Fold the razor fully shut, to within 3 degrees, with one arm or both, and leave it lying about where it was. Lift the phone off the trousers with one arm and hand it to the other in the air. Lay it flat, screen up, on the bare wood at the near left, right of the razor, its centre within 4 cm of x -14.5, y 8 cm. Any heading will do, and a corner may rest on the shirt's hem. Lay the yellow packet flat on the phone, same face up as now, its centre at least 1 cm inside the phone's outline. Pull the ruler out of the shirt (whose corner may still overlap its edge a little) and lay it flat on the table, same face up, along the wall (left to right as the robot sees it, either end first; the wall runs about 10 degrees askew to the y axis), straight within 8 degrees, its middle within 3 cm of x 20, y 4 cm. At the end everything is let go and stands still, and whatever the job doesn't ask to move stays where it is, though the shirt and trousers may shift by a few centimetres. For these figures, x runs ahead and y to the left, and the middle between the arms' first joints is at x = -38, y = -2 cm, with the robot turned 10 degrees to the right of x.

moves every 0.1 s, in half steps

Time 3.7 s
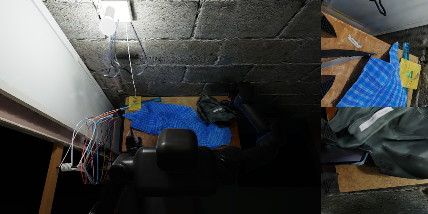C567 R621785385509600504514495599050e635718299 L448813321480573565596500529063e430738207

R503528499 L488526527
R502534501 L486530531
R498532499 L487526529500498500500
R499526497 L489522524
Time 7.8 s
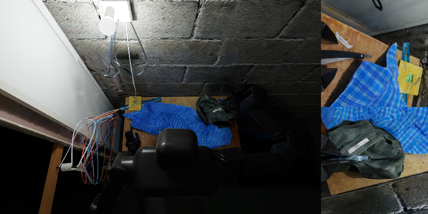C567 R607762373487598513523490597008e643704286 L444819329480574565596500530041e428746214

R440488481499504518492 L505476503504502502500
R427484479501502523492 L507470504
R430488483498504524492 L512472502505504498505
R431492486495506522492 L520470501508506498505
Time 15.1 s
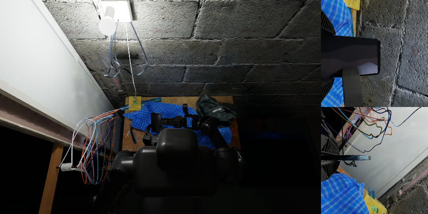C567 R495779344403522509523570568008e602764273 L490787341520529594597485484072e426748218

hold
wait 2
R501502498498500499522
R501502498498500499522
R501502498500500500518
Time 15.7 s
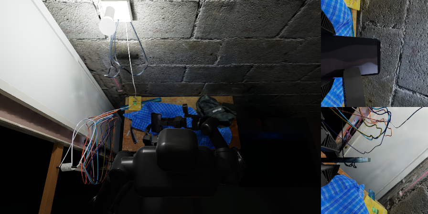C567 R495779344403522509522570568024e602764273 L490788341520529594597484484072e427748218

R504504502501502498508
R502506501
R502504501
hold
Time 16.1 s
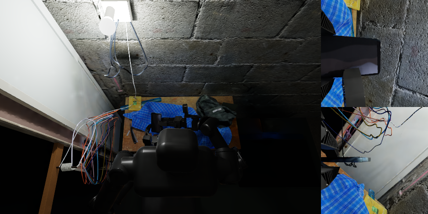C567 R495779344403522509522570568029e603764273 L490788341520529594597484484072e427748218

hold
R518498501
R532496499
R552494505497502501500 L497506494495498502490
R565492510496506500500 L493512487489498503490
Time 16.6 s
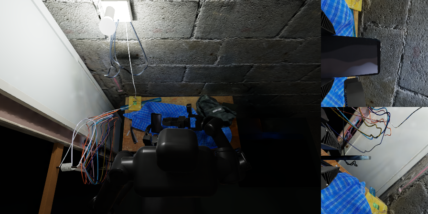C567 R501778344403522510523571567029e606762271 L490788341520530593598485485072e427748217

R547496509496506498500 L494508490492498502490
R526506523489512499496 L485520478485496503490
R520516538483520498500 L476540460474494506490
R517524552480526496493 L472546451468494508490
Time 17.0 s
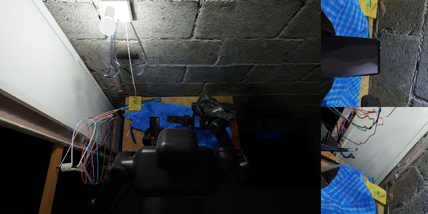C567 R509780350405526519532576557026e606762269 L486795334515546588599486491072e426745214

R511526556477528497494 L472544451466492509490
R505514537487518500500 L482524470478496507490
R507514538487518500494e460518499 L484524471479496505490
R508522549479526498495e448520504 L474540459471492507490
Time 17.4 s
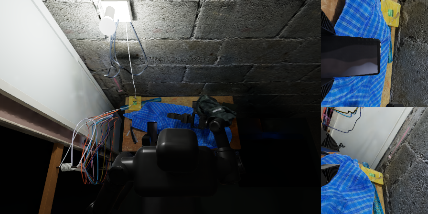C567 R510785359410531530542582540020e598766270 L482803326509563577599489497072e427742211

R503512536487518500500 L480528469481494506490
R505514537487518500495 L479526471481496506490
R508522549479526498500 L473540456471494507490
R503514536485518499500 L481526472479494505490
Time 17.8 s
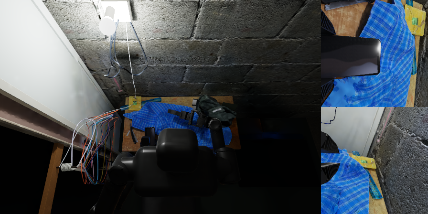C567 R512789367416537539548585523015e590769271 L478810318503576565600493503072e431742209

R504514539487518500494e500500513 L481526472479494505490
R508522549480524499495e499498518 L474540459471494507490
R504520531486516497500 L479526475481496506490
R502516535485518499500 L482524486488496505490
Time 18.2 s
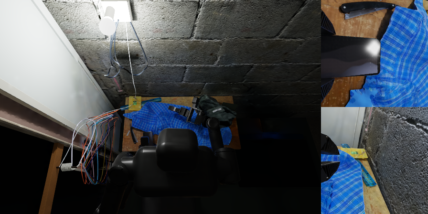C567 R513792375423544546552585506011e588769274 L474816311499585553600497507072e436744209

R505522550479526498500e484502521 L485536478484496505490e501518514
R505524559476530498495e488500527 L487544482486496504490e490516519
R505530555475528496495 L490540497
R494536554477526497491 L496530500
